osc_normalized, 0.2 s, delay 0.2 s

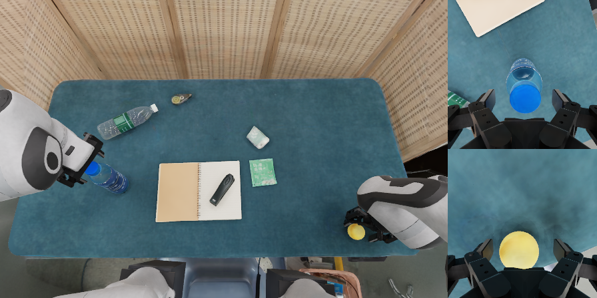R 225 -427 26, -24 17 -96, -49 -87 -4, 80. L 332 404 209, -1 0 -100, -94 35 1, 76. Camera 150 15 867, 37 2 -93, 7 -100 0

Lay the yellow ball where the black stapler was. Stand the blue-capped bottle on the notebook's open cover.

[0.000, 0.000, 0.000, -0.001, 0.006, 0.006, 0.06, -0.003, 0.001, 0.000, -0.008, -0.002, -0.003, 0.16]
